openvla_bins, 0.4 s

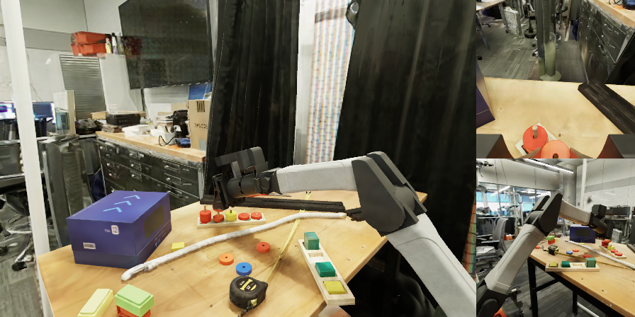R -58 146 806, -67 21 71, 68 -19 70, 32. Camera 393, -2 -97 -23

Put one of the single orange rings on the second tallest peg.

127 128 129 128 127 128 68
